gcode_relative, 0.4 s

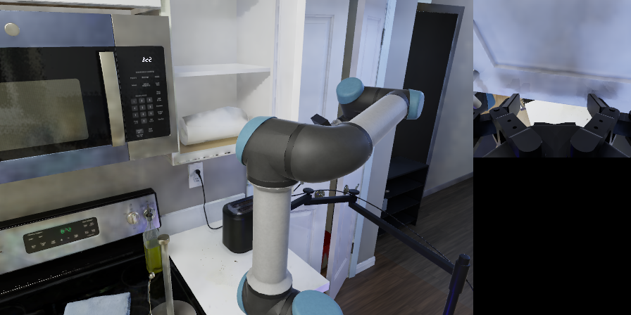R 402 51 513, -21 78 -59, 97 25 0, 85. Camera -578 116 889, 93 12 -34, 12 -99 0

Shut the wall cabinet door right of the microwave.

G91 G1 X-1.7 Y71.5 Z0.2 A-0.1 B0.0 C-10.6 S84.8
